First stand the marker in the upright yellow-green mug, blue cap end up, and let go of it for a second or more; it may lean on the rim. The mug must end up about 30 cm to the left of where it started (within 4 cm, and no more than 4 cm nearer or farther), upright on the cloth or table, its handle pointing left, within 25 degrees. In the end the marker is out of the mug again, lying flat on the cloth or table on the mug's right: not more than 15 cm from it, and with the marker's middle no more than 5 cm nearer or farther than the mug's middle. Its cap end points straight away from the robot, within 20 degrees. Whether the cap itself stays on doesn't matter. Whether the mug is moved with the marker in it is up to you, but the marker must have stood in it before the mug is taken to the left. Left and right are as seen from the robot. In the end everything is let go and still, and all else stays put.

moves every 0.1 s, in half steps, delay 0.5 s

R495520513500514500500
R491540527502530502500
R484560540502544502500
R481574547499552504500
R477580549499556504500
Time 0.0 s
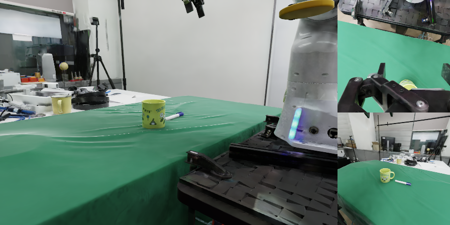C513 R523466448530594483451500413084e594382386

R474580550499558504500
R474578550500558502500
R475576548500558502500
R475576548500558502500
R474576550501558504500
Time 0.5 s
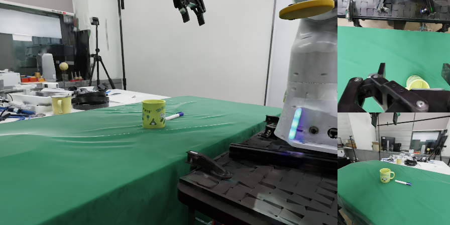C513 R522473453526594480436501424084e591382389

R474576550502560502500
R474576550502560502500
R474576550502560502500
R474576550502558502500
R476576550502558502500
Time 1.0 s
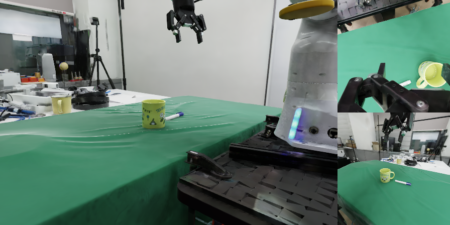C513 R519488462517595473413501450084e584382397

R476576550502558502500
R478576551502558502500
R478576553500558500500
R478578553500558500500
R476576552500558500500
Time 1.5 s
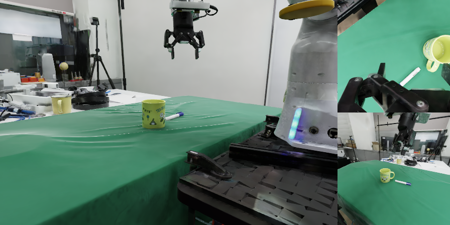C513 R515502471506596471401501483084e577383405

R480554541500542500500
R480548541500538500500
R478540541502536500500
R478538541502536502500
R483530536502528502500
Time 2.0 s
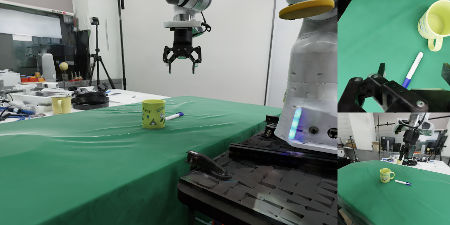C513 R512515480496596473402501518084e571386413

R484528532500524502500
R486524530500522500500
R485522528500520500500
R485520528500520500500
R485518526500518502500
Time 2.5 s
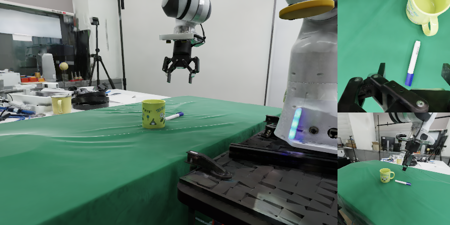C513 R510524485490596475408501539084e566389418

R487518526500518502500
R487518524500516502500
R488514522500514502500
R488510518500510502500
R491506517500506502500
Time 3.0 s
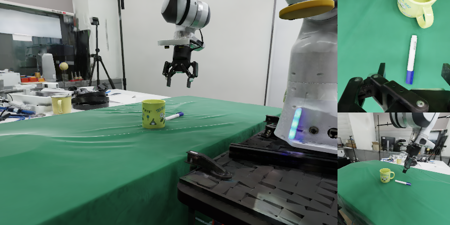C513 R509529488488597477413501549084e564391421

R491502515
R491500515
R492500513
R494502511
R497502507
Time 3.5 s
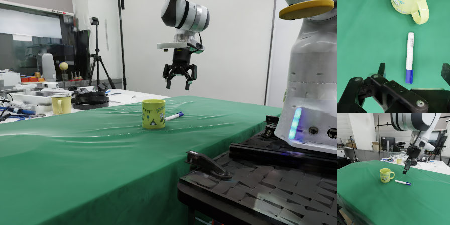C513 R508531489487597478416501555084e562392423

R497502504
hold
hold
hold
hold
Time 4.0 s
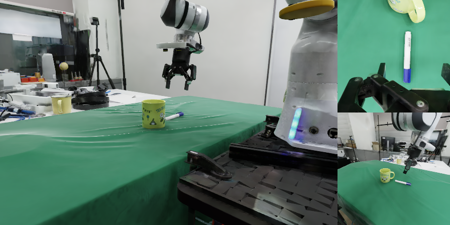C513 R508531491486597478417500556084e562393424

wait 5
R510522512500500500492
R519546528500502500492
R519546528500502500493
R521566539500500500487
R520580544502498500487
R521590551502498500487
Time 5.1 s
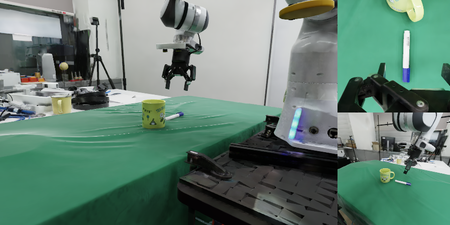C513 R507532491485597478417500556083e561393425

R515574541502498500494
R511578537
R508580534
R503576527
R502572523
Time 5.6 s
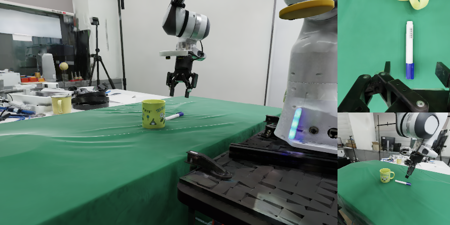C513 R511540495485596478419501558066e559397430

R499554518
R495534513
R493518513504496503500
R494508511504496503500
R496504509503496505460
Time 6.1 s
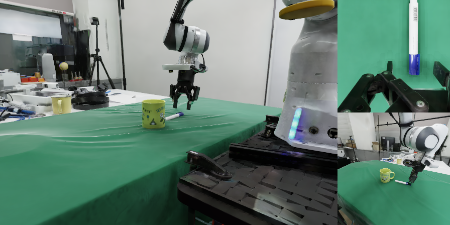C513 R514553500486596477419502559063e555404438

R499504508504496503460
R499506506504496503460
R499506504502498502460
R500506502502498502460
R500504502500500500469
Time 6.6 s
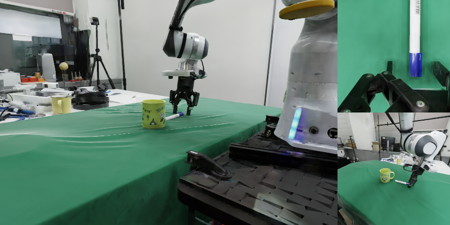C513 R514558501486596477419502559062e553408441

R504504499500500500478
R505504497500500500483
R505504497500500500483
R505504497500500498483
R505504497
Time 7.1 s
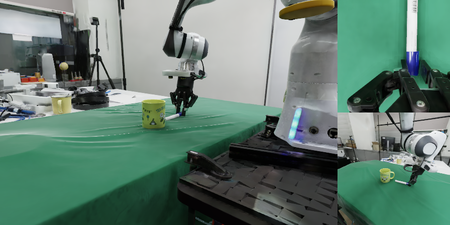C513 R513558502485597479418500557020e553408441

R505504497
R505504497
R505504497
R505480497
R505456497
R504424499512496490490
R506392499524492482490
R501368496535490476490
R494356487539490475490
R494384479530494483490
R500418476516498493490
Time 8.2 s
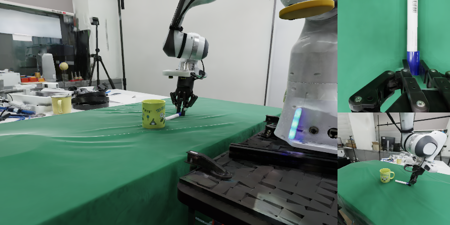C513 R513558502485597479418500557018e553407440

R509450483507500497490
R517468495
R514474501
R506474499
R501474496
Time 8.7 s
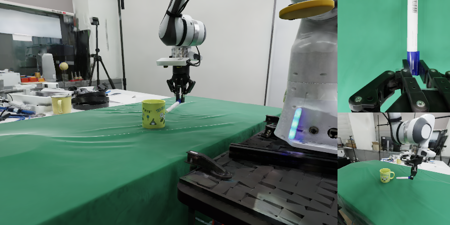C513 R512543504499600496414501552017e553399429

R497478493
R498484491
R499494494
R503500496
R502504498
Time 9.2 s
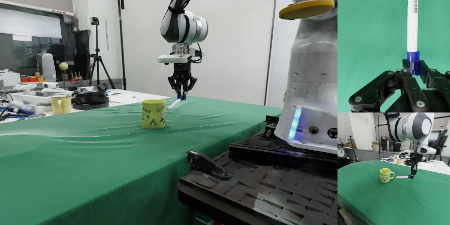C513 R514540503500600498414501552017e555397426

R502504500
R500504500
R500504502
R499502504
R499502504
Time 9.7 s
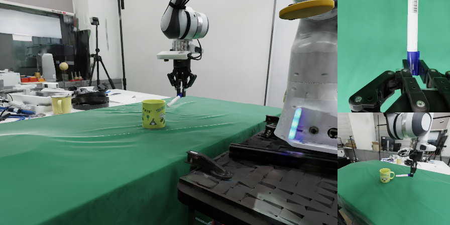C513 R514537502499600499415500552017e556395424

R497502504
R497502506
R497502506
R495474503511498494490
R494444499520494490490
R481412480532492484490
R465386457540490483490
R455384424544488484490
R450390399544488484490
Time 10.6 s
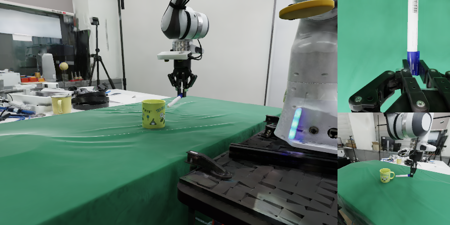C513 R514537502500600499414501552017e557394423

R451414391539488487490
R455434394535490488490
R462454407530492491490
R463468414528492491490
R464476420526492493490
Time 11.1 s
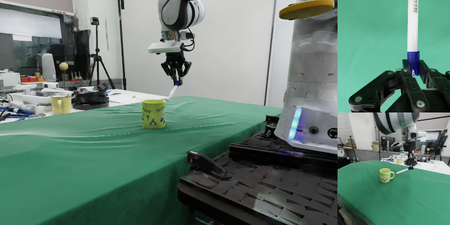C513 R509522501514596523411503546017e560390413

R465482426524492492490
R471486436520492493490
R478490443515492495490
R483492452511494496490
R485496459509494498490
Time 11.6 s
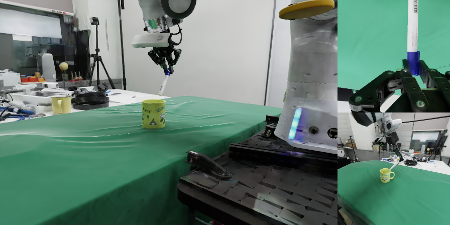C513 R500510485521586546409501541017e567385404

R488498465507496497490
R490498468507496497490
R489500470507496497490
R487500469507494497490
R485502469505494497490
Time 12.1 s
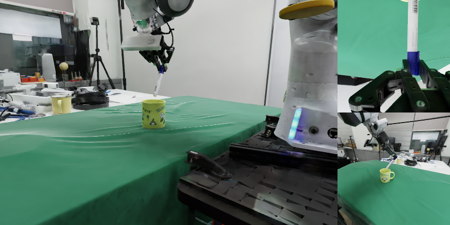C513 R494508476524578558407500538017e566385401

R489504473
R492506480
R495508485
R496508489
R496508489
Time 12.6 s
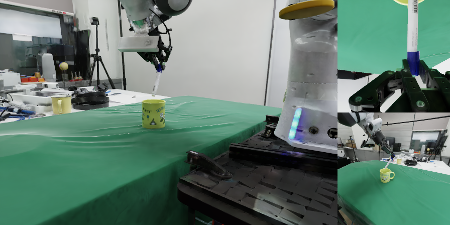C513 R492506473524574562407500537017e565385400

R496508487
R496508489
R498508491
R501508494
R503506496
R502504498
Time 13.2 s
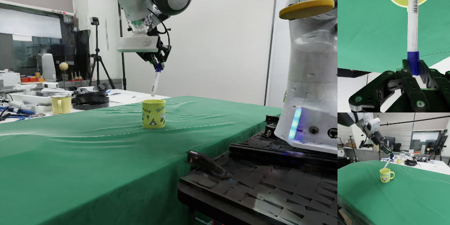C513 R492506471524574563407500536017e565385399

hold
hold
hold
R499528496
R498552491
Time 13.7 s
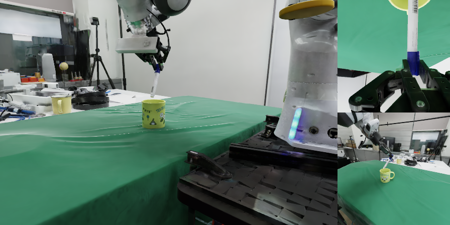C513 R491507470524573564406500535017e564385399

R496580487
R492592488
R491588492
R490564498
R487550502
R485538503
R483532505
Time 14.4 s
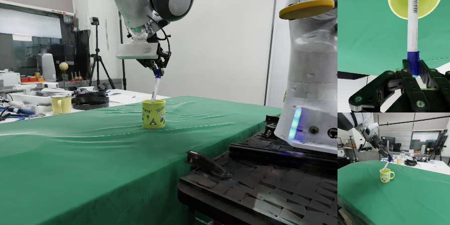C513 R492513468524574563406501535017e561386399

R481530505
R480524507
R480522508
R482520509
R482520509
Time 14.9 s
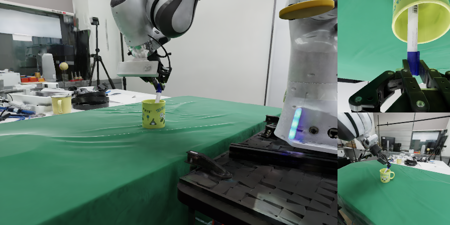C513 R493525466525574562407502536017e553390400

R482520509
R482518509
R482514509
R482508509
R482504509501498504540
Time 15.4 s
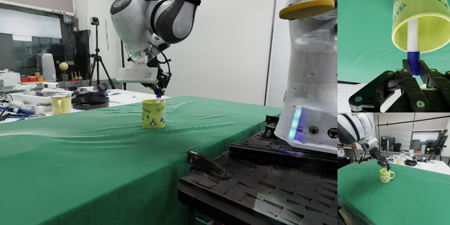C513 R492529466525574562407502536017e550391400

R482502509501498504540
R484500509501498504540
R484500509502498502532
R488502510502498502523
R491502506502500502514
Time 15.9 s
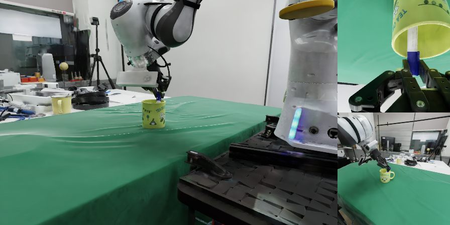C513 R492532466525574562407502536017e548392400

R495504503500500500505
hold
hold
hold
hold
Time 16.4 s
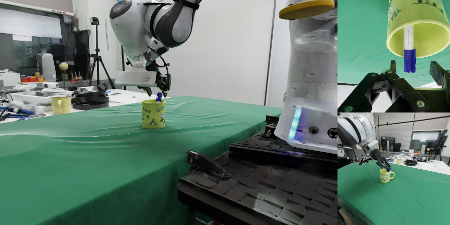C513 R491532467524574563406500535057e547393400

hold
hold
hold
hold
hold
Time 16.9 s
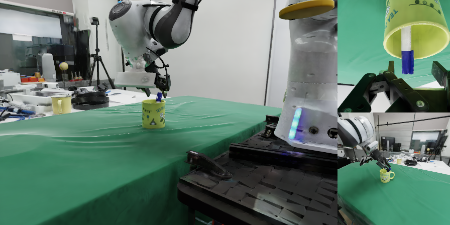C513 R490532467524574563406500535059e546393401

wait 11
R508500500
R516504501
R516502501
R514502499
R511502498
R509502498
R509500498
R507500497
R504498499
hold
R500498500502498502460
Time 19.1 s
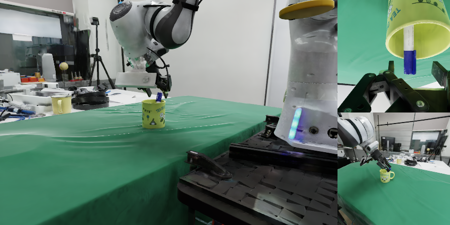C513 R491533467524574563406501535059e546393401

R498498502502498502460
R498500502502500502460
R498500502502500502460
R497500504502500502463
R500500502502500500473
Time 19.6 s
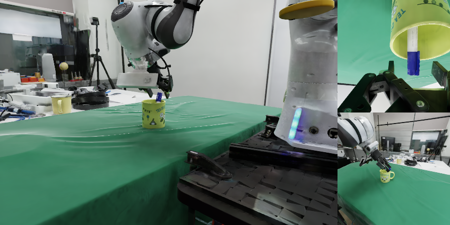C513 R492533467525574563406502535058e547393401

R500500502500500500482
R500500500500500500483
R500500500500500500483
hold
hold
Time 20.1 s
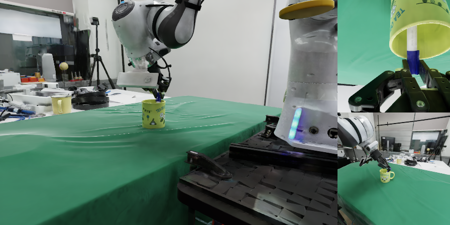C513 R492532467524574563406500535018e547393401

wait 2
R500484502
R501468504
R502438511
R503412515
R508386520
R512370523
R517380519497502495490
R518394514495502495490
R519434506495502495490
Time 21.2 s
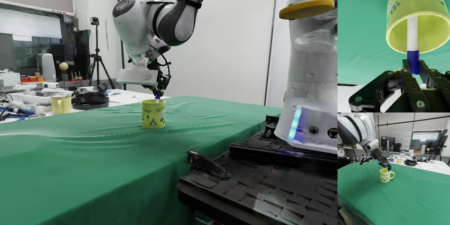C513 R491529468522574564406498535017e550391401

R517466497493504495490
R516490493493504493490
R514502492495504493490
R511504494495504493490
R509502496495502493490
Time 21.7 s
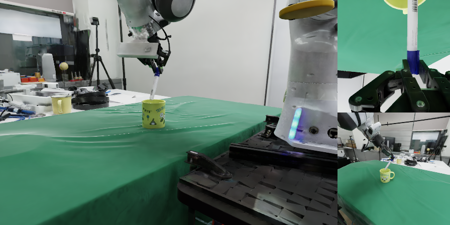C513 R490508474521573565406497534017e563386400

R505500497497502495490
hold
hold
R496496501
R495496503
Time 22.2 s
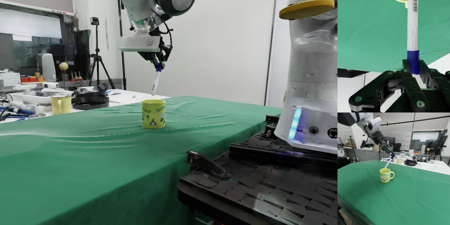C513 R492506474522573564406498534017e567385399

R495498503
R495498503
hold
hold
hold
